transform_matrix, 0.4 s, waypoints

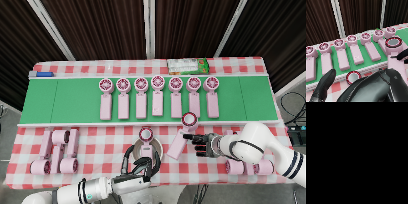R 364 -121 154, 57 78 -25, 16 -40 -90, 31, tips -28 98 112, -47 123 133, -42 84 79, -49 82 58, -69 84 49. L 295 24 254, 88 -19 -43, -25 -96 -8, 67, tips 19 86 127, 36 140 141, 40 86 94, 46 86 65, 62 90 52. Camera 209 -6 889, 37 1 -93, 3 -100 0
right matrix: 0.808 0.156 0.569 0.364 -0.475 -0.400 0.784 -0.121 0.349 -0.903 -0.249 0.154; gripper: 0.031; thumb: -0.028 0.098 0.112; index: -0.047 0.123 0.133; middle: -0.042 0.084 0.079; ring: -0.049 0.082 0.058; little: -0.069 0.084 0.049
left matrix: 0.398 -0.249 0.883 0.295 -0.181 -0.965 -0.191 0.024 0.899 -0.083 -0.429 0.254; gripper: 0.067; thumb: 0.019 0.086 0.127; index: 0.036 0.140 0.141; middle: 0.040 0.086 0.094; ring: 0.046 0.086 0.065; little: 0.062 0.090 0.052

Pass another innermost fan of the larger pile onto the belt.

right matrix: 0.828 0.046 0.559 0.368 -0.557 0.186 0.810 -0.066 -0.067 -0.981 0.179 0.204; gripper: 0.009
left matrix: -0.122 -0.378 0.918 0.270 -0.330 -0.857 -0.396 -0.006 0.936 -0.351 -0.020 0.268; gripper: 0.073; thumb: 0.019 0.087 0.126
